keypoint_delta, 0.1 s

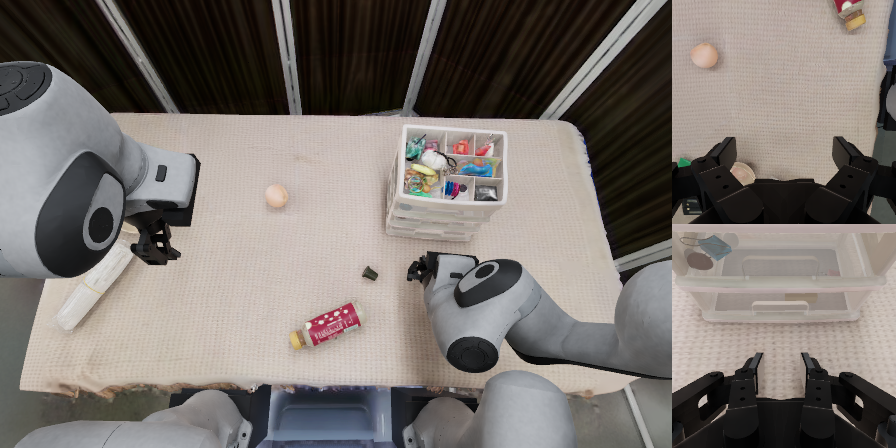R 218 806 216, 8 78 63, 99 -1 -11, 33. L -261 551 208, 0 100 1, -1 1 -100, 85. Camera 860, -1 93 36, 100 1 0

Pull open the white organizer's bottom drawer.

R504521532492499500501500501
